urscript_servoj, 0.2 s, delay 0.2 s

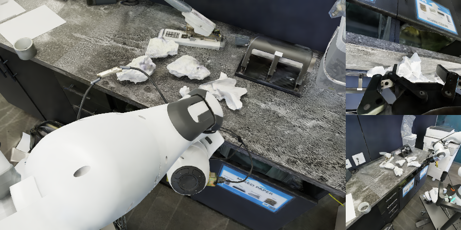R joints -62 28 70 -138 87 168 -141, 543 134 58, 43 62 -66, -82 57 -1, 87. Camera 284 -221 757, 27 51 -81, 88 -47 0
servoj([-1.0784, 0.4938, 1.2265, -2.4093, 1.5229, 2.9335, -2.4692])
rq_move(1)

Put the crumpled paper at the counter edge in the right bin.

servoj([-0.9511, 0.6626, 1.1554, -2.3076, 1.5878, 3.0287, -2.5980])
